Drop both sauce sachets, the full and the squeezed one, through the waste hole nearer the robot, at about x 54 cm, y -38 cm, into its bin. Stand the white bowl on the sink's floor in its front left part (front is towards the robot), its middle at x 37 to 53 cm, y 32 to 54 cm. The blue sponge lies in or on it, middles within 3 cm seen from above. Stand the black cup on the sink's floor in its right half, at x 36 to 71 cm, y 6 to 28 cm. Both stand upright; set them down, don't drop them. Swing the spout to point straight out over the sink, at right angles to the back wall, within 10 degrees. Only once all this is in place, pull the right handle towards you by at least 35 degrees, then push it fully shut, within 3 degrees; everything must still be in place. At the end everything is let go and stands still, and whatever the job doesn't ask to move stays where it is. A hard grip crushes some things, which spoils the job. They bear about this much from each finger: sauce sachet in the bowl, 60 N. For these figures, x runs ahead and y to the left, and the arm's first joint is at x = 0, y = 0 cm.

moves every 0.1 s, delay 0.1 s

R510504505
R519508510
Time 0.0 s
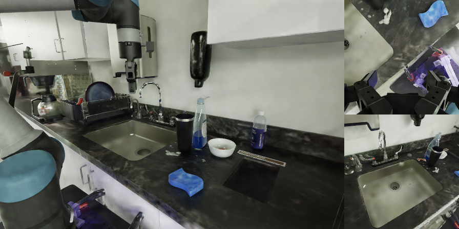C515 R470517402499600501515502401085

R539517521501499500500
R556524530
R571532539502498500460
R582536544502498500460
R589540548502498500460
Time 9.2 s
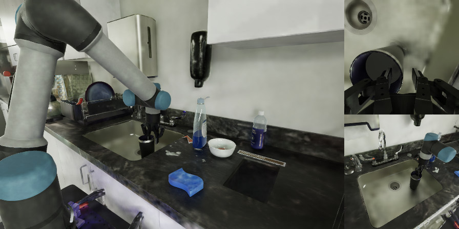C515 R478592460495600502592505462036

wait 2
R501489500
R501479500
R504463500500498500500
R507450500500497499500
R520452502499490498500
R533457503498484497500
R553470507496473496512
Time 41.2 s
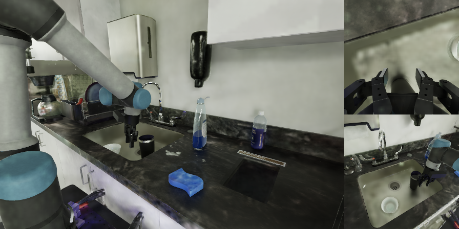C515 R452588444484599502451490587055

R577477407494543495522
R578479408494542495509
R579480409495542495509
R580481409495542494500
R581482410496542494500
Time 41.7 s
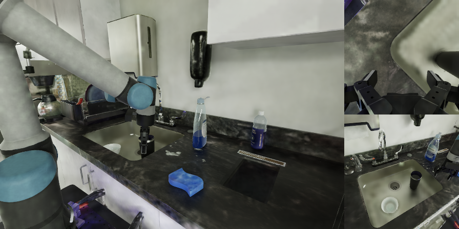C515 R475581417490599502493498600084

R582482410496542494500
R582483410497541495500
R580484413497540495500
R578484416498539495500
R566486429498533496500
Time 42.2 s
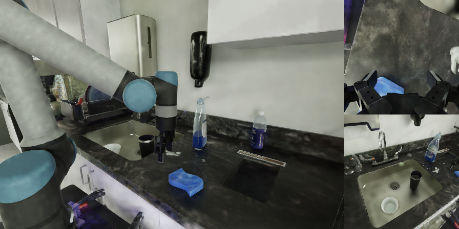C515 R500577391496600501536501593084

R554489442499527496500
R537492460499518497500
R523494475499511498500
R513496486499506499500
R507497492500503499500
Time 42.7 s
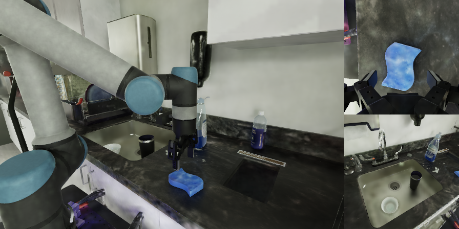C515 R514574375499600500558500581084

R504498496
R503498497
R502498498
R501498499
hold
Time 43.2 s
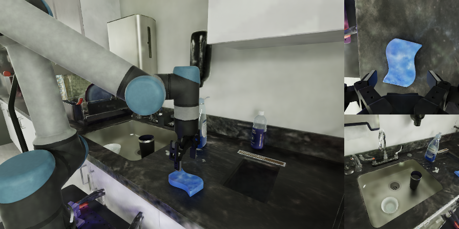C515 R515574374500600500560500580084

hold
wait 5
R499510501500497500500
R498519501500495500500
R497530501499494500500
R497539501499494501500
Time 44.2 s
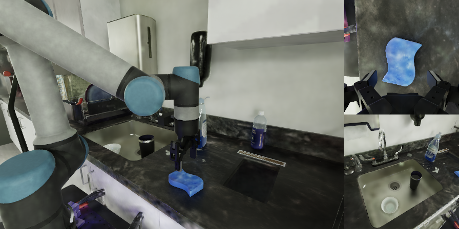C515 R516575374501600500558499581084

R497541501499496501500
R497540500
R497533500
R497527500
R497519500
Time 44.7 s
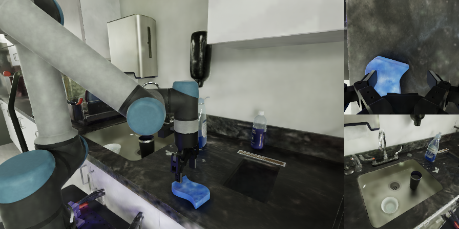C515 R515584374500600500555500583084

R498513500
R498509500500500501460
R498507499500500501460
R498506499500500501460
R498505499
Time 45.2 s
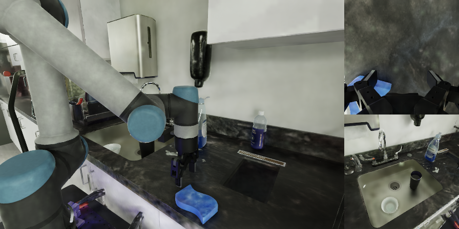C515 R515588374500600500555500583078

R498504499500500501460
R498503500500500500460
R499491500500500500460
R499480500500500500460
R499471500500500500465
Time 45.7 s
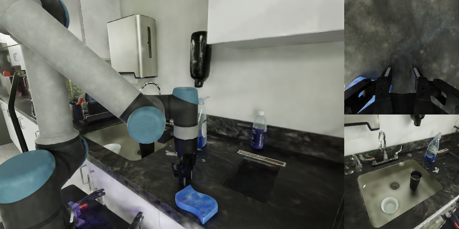C515 R515589374500600500555500584028

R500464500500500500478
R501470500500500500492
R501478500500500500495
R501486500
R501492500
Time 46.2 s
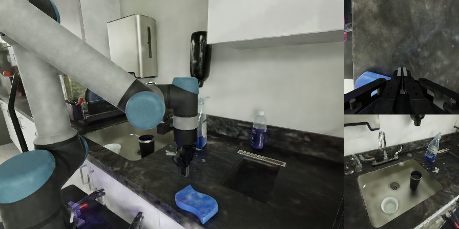C515 R514581374499600500555500584001

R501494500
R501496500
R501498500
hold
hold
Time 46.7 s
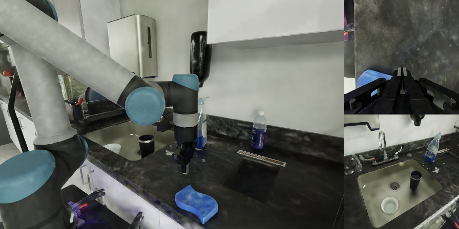C515 R515579374500600500555500584001

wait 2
R502499491500501500499
R504497483
R507493466500504500540
R510489452500506500540
R512486442500507500540
R513484436500508500540
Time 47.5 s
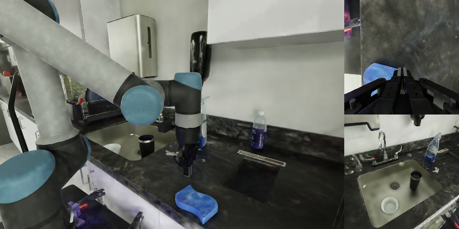C515 R516578367500600500557500582007

R511485443500506500540
R509487451500505500540
R506491467500504500540
R503494479500502500540
R502497489500501500534
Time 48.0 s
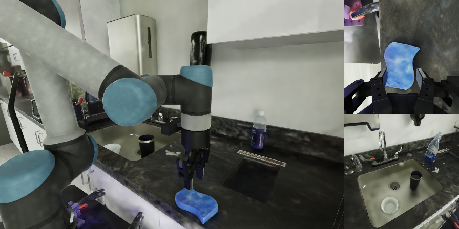C515 R520574352500600500562500578057

R501498495500501500521
R500499498500500500507
hold
hold
hold
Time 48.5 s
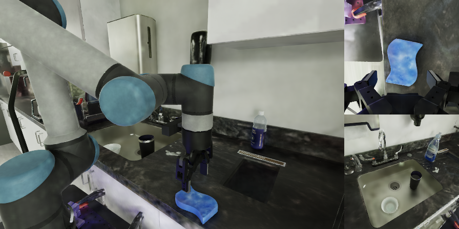C515 R520573350500600500563500578084

hold
R500509501500495500500
R501517502500490500500
R501529503500487500500
R501538504500486501500
R500541504500489501500
